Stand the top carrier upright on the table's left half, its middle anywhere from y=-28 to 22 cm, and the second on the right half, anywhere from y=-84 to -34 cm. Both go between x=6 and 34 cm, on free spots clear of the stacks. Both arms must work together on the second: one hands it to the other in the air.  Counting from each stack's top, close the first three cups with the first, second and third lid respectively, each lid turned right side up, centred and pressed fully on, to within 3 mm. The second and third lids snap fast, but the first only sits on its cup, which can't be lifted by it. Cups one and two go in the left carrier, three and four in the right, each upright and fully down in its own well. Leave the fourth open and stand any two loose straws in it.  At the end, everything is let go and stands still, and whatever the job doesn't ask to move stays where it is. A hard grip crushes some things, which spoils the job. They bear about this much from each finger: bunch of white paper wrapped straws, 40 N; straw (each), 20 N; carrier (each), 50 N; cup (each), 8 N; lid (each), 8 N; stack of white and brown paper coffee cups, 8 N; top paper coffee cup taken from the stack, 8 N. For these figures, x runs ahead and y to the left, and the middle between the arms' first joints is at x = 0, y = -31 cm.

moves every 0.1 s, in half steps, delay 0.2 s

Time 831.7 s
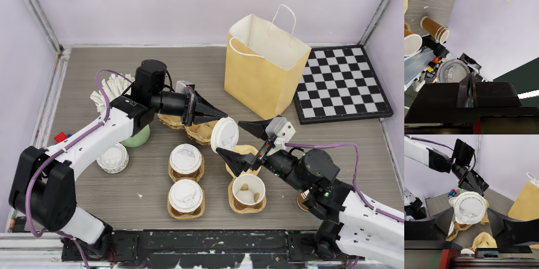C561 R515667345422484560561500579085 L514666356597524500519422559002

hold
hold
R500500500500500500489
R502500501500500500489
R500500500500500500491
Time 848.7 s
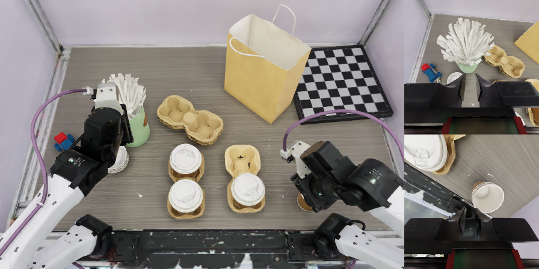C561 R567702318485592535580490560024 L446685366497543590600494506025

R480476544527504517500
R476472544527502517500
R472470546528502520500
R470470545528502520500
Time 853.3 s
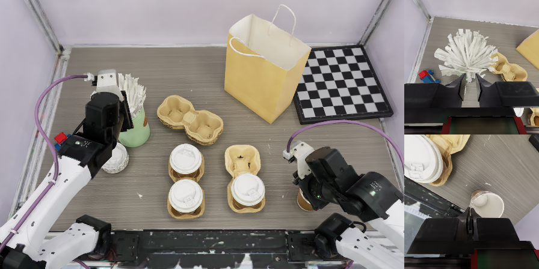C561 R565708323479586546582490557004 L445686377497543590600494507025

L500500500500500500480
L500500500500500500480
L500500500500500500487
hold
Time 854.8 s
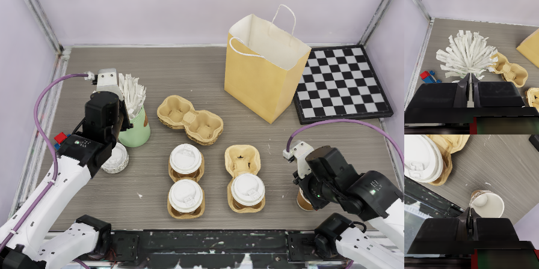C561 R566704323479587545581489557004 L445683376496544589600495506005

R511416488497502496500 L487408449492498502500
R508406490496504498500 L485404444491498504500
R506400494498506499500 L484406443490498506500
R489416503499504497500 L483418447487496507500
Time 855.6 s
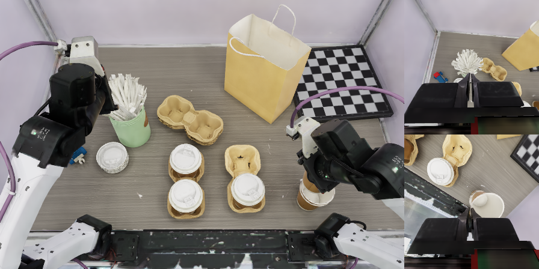C561 R560682326479587545580490558004 L445649367500542591600492504004

R440476533505506498500 L480456466485492510500
R430480544507508499500 L482450470488492509500
R424478551510508503500 L483452472491494509500
R418476553513508505500 L484446475492494507500
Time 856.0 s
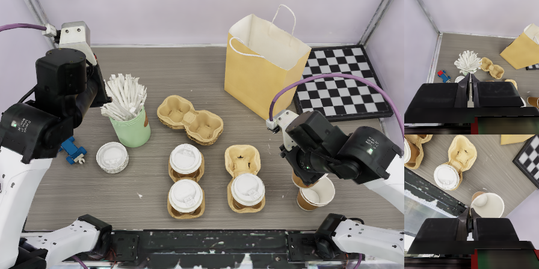C561 R552682330482589542579488560004 L445638364500543591600492504004

R441474541514508508500 L481472480492494507500
R439476540514508508500 L485494485492494507500
R437476540514506508500 L487516491491494509500
R423476549515506506500 L490514497494494506500
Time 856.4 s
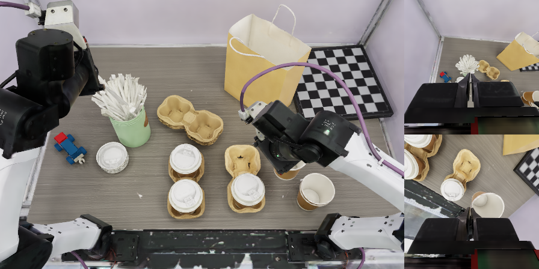C561 R542684336485590542579486559004 L445628363500541591600491504004

R438480539513504505500 L491510500497494505500
R439486537511506504500 L491508500497494505500
R438484539512506507500 L490508497497494505500
R427484544512506507500 L492508498497494505500
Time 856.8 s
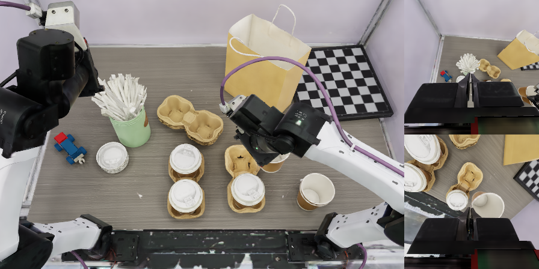C561 R532686342486589543579484559004 L445629363500542591600492504004

R427506544513504505500 L489508499497494505500
R439518537511504504500 L489508499497494505500
R450516529512504507500 L489508499497496505500
R463518521511504506500 L492508498
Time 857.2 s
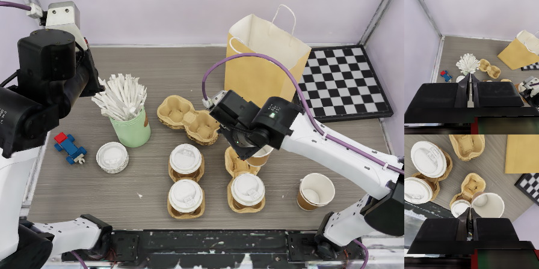C561 R522689347487589544579482558004 L444629363499542591600493505004

R476520514511504506500 L496508498
R485524506508504502500 L496508498
R491522504508504502500 L498506499
R489514503508504502500 L500504500
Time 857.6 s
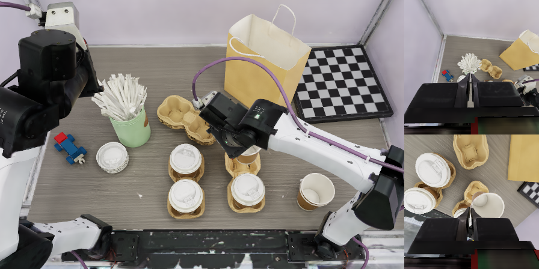C561 R518694350486588546580483558004 L443629362497542590600494506004

R491510504507504504500 L500504500
R492508502505502503500 L500504500
R494510503506502501500 L502504501
R495512502 L502504501
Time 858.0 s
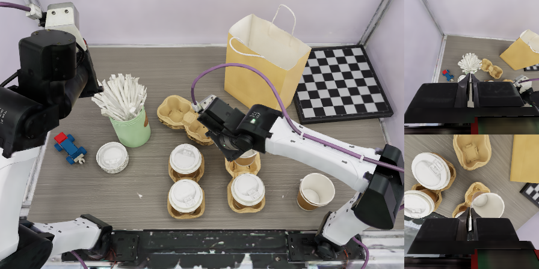C561 R517697351485587547580483557004 L443629362497543590600494506004

R496508500 L503504499
hold
R497496501
R498494499
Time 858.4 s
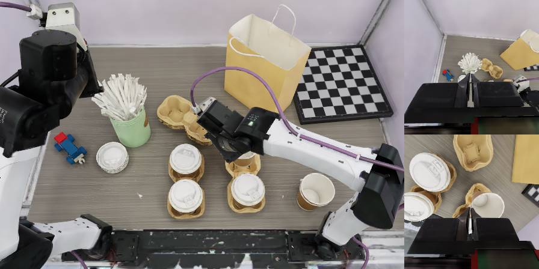C561 R516700351485587547580483557004 L443630362497543590600494507004

R501494498
R501494498
R503494499
R503496499
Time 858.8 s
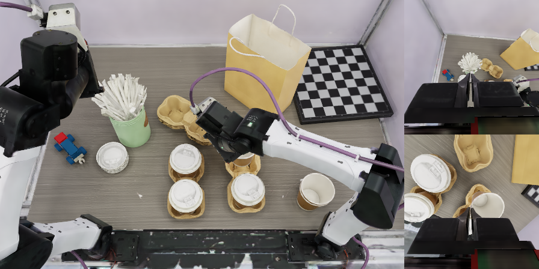C561 R516700351485587548580482557004 L444630362497543590600494507004

R503496499
R503496499
R501496498
R501496498
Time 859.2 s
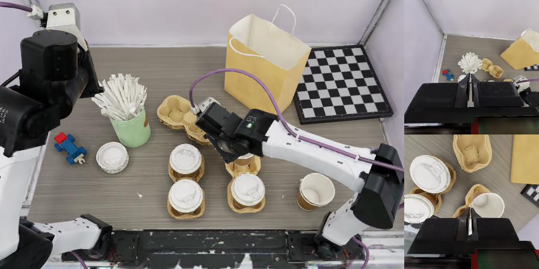C561 R516699351486586549581481556004 L443630362497543590600494507004

R501496498
R501496498
R501496498
hold
R501508503502500505500
R501520507504498509500
R504534509504498509500
R500538512504498509500
R493530512504498509500
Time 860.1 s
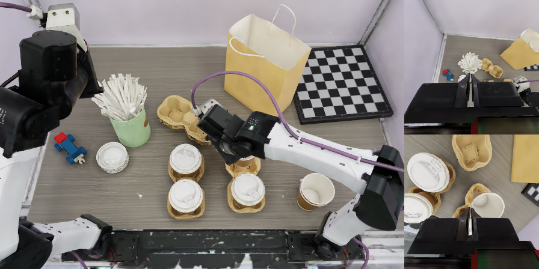C561 R518703350485586549581482556004 L443630362497543590600494506004

R492524514502498508500
R492518514503498506500
R495516513502498505500
R496514511
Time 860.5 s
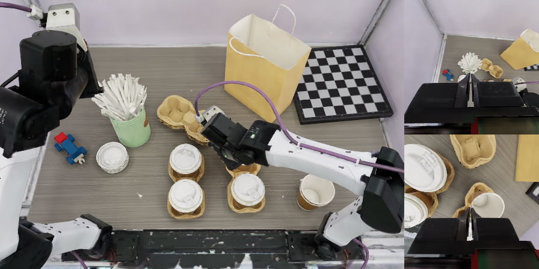C561 R518707350484585550581482556004 L443630362497543590600494506004

R499514511
R500516509499500502500
R501518507
R501514507
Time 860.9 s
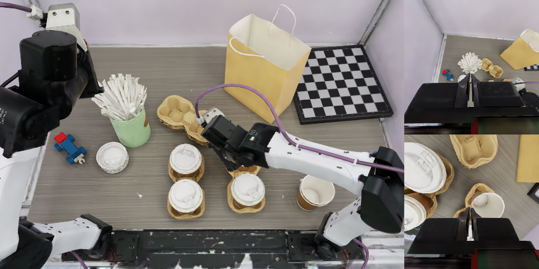C561 R518709350484585550581482556004 L444630362497543590600494506004

R500512509
R500508509
R497504510
R498504508
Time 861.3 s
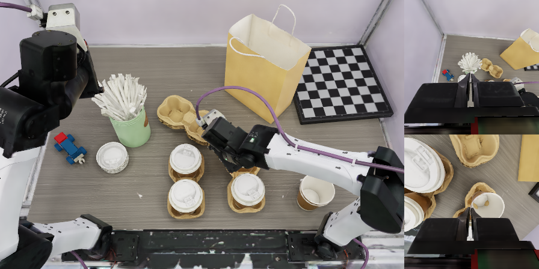C561 R519710350484585550581482556004 L444630362497543590600494506004

R498504508
R498506508
R500506504
R499506502
R498504499
